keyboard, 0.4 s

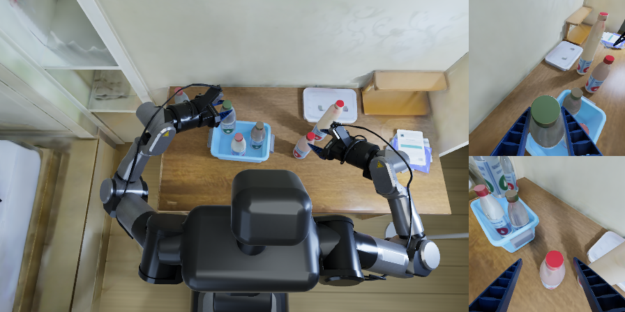R 303 1005 390, -57 61 55, 68 -2 73, 70. L -32 911 471, 71 51 48, 56 0 -83, 38. Camera 1261, 0 95 30, 100 0 0

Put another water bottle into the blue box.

R> d16 f10 s5 e1 L> d1 x38
